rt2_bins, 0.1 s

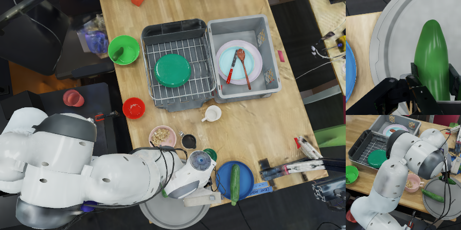R 507 -266 98, -6 -39 -92, -100 9 3, 37. Camera 442 -86 1114, 3 15 -99, 98 -18 0

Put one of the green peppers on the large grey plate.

0 128 127 120 128 128 128 148
